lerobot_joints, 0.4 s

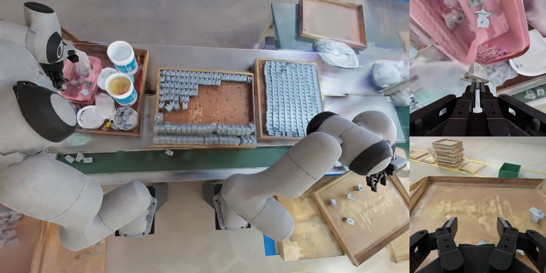R joints -41 55 -42 -94 -41 137 73, 33 -957 112, -78 -38 -51, -44 90 0, 58. L joints 30 25 -7 -104 33 116 -2, 519 558 175, -30 36 -88, -64 -76 -9, 6. Camera 82 0 960, 24 -11 -96, -3 -99 10
{"right_j1.pos": -41.3, "right_j2.pos": 54.8, "right_j3.pos": -41.6, "right_j4.pos": -93.5, "right_j5.pos": -40.7, "right_j6.pos": 136.5, "right_j7.pos": 72.8, "right_grip.pos": 69, "left_j1.pos": 29.8, "left_j2.pos": 25.1, "left_j3.pos": -7.1, "left_j4.pos": -103.9, "left_j5.pos": 33.3, "left_j6.pos": 115.7, "left_j7.pos": -1.5, "left_grip.pos": 7}

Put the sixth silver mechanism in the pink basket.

{"right_j1.pos": -41.3, "right_j2.pos": 54.8, "right_j3.pos": -41.6, "right_j4.pos": -93.5, "right_j5.pos": -40.7, "right_j6.pos": 136.5, "right_j7.pos": 72.8, "right_grip.pos": 68, "left_j1.pos": 28.6, "left_j2.pos": 27.3, "left_j3.pos": -7.5, "left_j4.pos": -100.7, "left_j5.pos": 36.5, "left_j6.pos": 115.9, "left_j7.pos": 2.7, "left_grip.pos": 0}
